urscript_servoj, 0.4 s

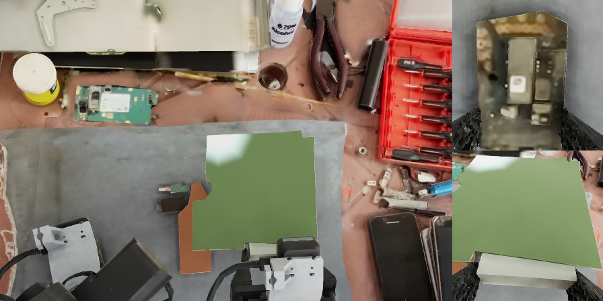R joints 70 88 45 -18 51 53, 233 -57 102, 84 1 -54, 3 -100 2, 65. L joints -46 85 41 -38 -16 -61, 204 164 15, 28 9 -96, 28 -96 -1, 56. Camera 129 60 872, 29 -8 -95, -2 -100 8
servoj([1.2266, 1.5314, 0.7915, -0.3165, 0.8968, 0.9290]) # right
rq_move(78) # right
servoj([-0.7951, 1.4872, 0.7150, -0.6637, -0.2706, -1.0707]) # left
rq_move(103) # left

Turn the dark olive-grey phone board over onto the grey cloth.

rq_move(190) # right
servoj([-0.7520, 1.3850, 0.7575, -0.7420, -0.2201, -1.0388]) # left
rq_move(213) # left
